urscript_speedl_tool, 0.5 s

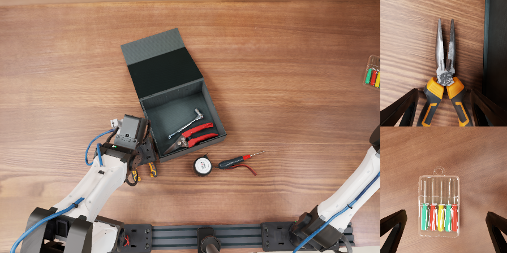R 626 852 459, 14 91 39, 93 1 -36, 92. L -138 915 201, 2 96 28, 96 -10 27, 61. Camera 935, 1 96 29, 100 -1 0

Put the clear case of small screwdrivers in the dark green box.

speedl(in_tool([0.000, 0.000, 0.000, 0.00, 0.00, 0.00]), a=5) # right
rq_move(4) # right
speedl(in_tool([-0.001, 0.000, 0.001, 0.00, 0.00, -0.01]), a=5) # left
rq_move(255) # left
